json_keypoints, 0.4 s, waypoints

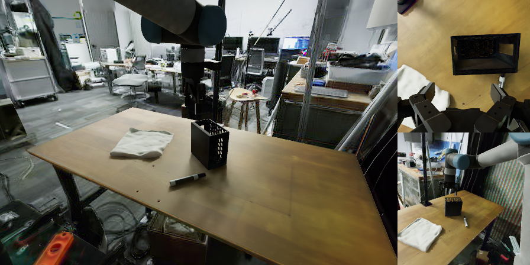R 621 -51 195, 0 0 -100, -60 -80 0, 85. Camera 52 -377 425, 79 42 -44, 47 -88 1
{"arm": {"points": [620.6, -51.3, 315.3, 651.9, -9.0, 195.4, 589.3, -93.3, 195.3]}}

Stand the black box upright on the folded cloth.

{"arm": {"points": [667.7, -56.0, 294.2, 698.5, -13.5, 174.2, 636.8, -98.4, 174.2]}}
